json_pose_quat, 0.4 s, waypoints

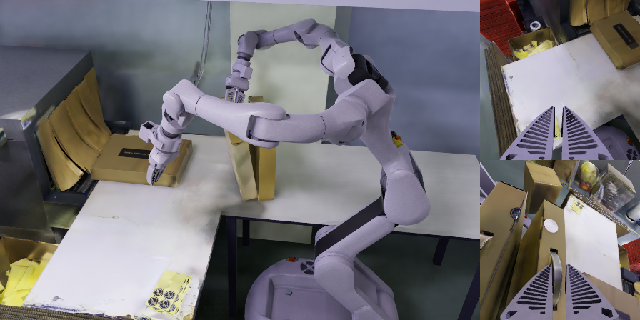R 451 -395 336, 15 64 -76, 87 28 41, 23. L 627 210 403, 36 -17 -92, -43 -91 -1, 14. Camera 168 1499 1398, 10 -82 -56, -99 -13 0
{"right": {"position": [0.451, -0.395, 0.336], "rotation": [0.115, -0.501, -0.792, -0.329], "gripper": 0.023}, "left": {"position": [0.627, 0.210, 0.403], "rotation": [0.042, 0.955, -0.214, 0.200], "gripper": 0.014}}

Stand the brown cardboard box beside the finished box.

{"right": {"position": [0.453, -0.395, 0.356], "rotation": [0.116, -0.500, -0.792, -0.332], "gripper": 0.040}}
